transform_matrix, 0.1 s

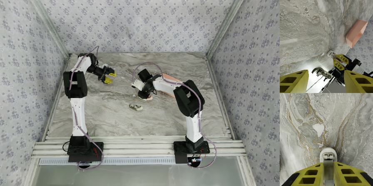R 344 -24 39, 18 31 -94, 87 -50 0, 11. L 448 173 87, -10 -81 -57, 35 -57 75, 45. Camera -172 -6 948, 50 0 -86, -1 -100 0
right matrix: 0.466 0.867 0.177 0.344 0.811 -0.498 0.306 -0.024 0.353 0.001 -0.935 0.039; gripper: 0.011
left matrix: 0.931 0.350 -0.099 0.448 0.126 -0.566 -0.815 0.173 -0.341 0.746 -0.572 0.087; gripper: 0.045

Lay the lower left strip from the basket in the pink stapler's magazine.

right matrix: 0.467 0.867 0.174 0.345 0.811 -0.498 0.307 -0.024 0.353 -0.002 -0.936 0.039; gripper: 0.007
left matrix: 0.931 0.351 -0.100 0.448 0.126 -0.565 -0.815 0.173 -0.343 0.746 -0.571 0.087
